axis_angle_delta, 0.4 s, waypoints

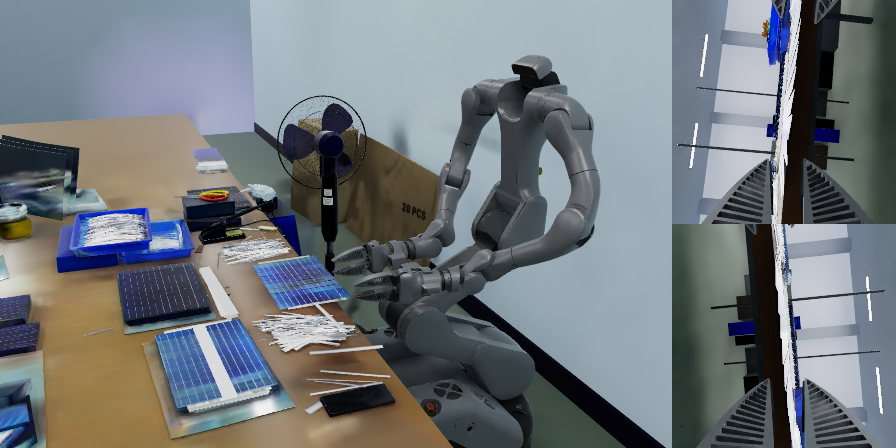R 351 -33 5, 100 9 -4, 4 -8 100, 30. L 349 145 5, 99 -17 -3, -5 -9 -99, 30. Base. Camera 977 1706 820, -32 -88 -34, -94 34 0

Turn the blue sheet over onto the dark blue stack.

right position: 0.2 -0.1 -0.4; rotation: -0.87 -0.43 0.26 5.3; gripper: 3.0
left position: 0.2 0.4 -0.3; rotation: 0.83 -0.48 -0.27 5.6; gripper: 3.0
base: 0.0 0.0 0.0
